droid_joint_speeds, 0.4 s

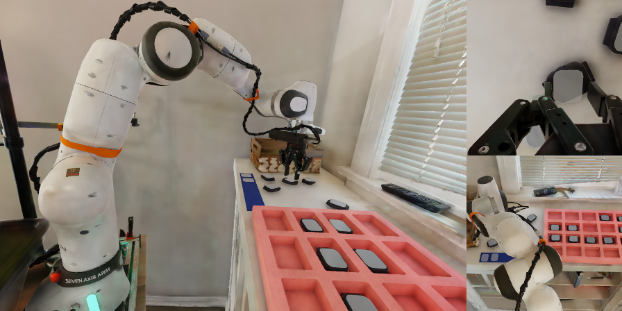R joints 11 19 -5 -94 1 113 -8, 649 73 36, -1 -1 -100, -22 97 0, 45. Camera 150 -474 286, 39 89 -26, 92 -38 7

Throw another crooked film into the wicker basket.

[0.01, 0.00, 0.00, 0.00, 0.00, 0.00, 0.00, 0.48]
